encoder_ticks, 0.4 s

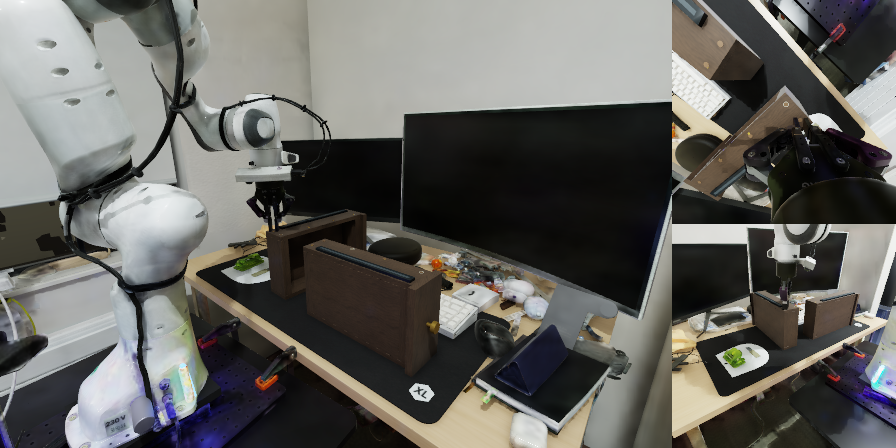R joints 20 -17 3 -150 -1 133 -19, 385 156 207, 0 -1 -100, -66 75 0, 15. Camera -164 -589 488, 70 65 -29, 67 -74 -3
2272,1857,2079,347,2038,3563,1831,15

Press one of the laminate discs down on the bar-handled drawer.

2272,1850,2080,350,2039,3553,1831,15
